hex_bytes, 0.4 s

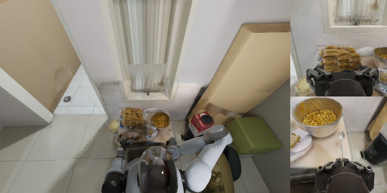R 233 1223 450, 10 79 60, 99 -7 -7, 8. L -189 1128 477, 11 29 95, 99 2 -12, 102. Camera 1312, -1 77 64, 100 2 0

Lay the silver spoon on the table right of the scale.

7537969E77FF85B8BEFFF800800800800800800000
